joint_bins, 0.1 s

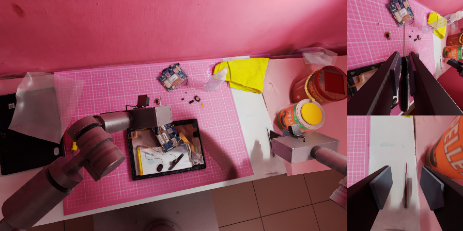R joints 104 -60 46 115 10 -84 -130, 354 -415 61, 47 -1 -88, -1 -100 0, 41. L joints -121 -104 144 -76 -25 66 -52, 472 -11 110, 23 -58 -78, -17 -82 55, 11. Camera 317 78 743, 21 -21 -95, -18 -97 17

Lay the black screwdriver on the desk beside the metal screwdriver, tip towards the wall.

128 128 128 128 128 128 128 127 132 129 128 118 121 124 131 0
